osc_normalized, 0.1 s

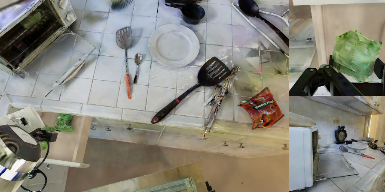R 343 247 39, 15 -8 -99, 38 93 -1, 64. Camera 150 -62 755, 33 -8 -94, -23 -97 0

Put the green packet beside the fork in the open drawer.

[0.000, 0.003, 0.001, 0.000, 0.000, 0.000, 0.46]
